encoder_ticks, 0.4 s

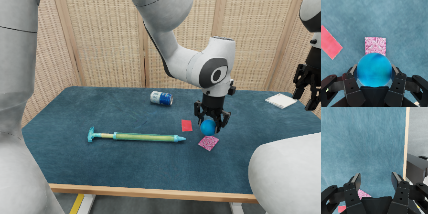R joints 5 -38 -31 -153 -21 118 36, 317 -416 264, 0 0 -100, -100 2 0, 56. L joints -41 22 -5 -121 1 143 -52, 398 -176 91, -2 -2 -100, -64 -77 3, 57. Camera -156 -5 542, 84 3 -55, 3 -100 0
2099,1618,1699,307,1815,3386,2455,56,1576,2296,1989,675,2057,3671,1453,57

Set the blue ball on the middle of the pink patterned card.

2099,1618,1699,307,1815,3386,2455,56,1552,2367,2004,727,2087,3684,1410,18
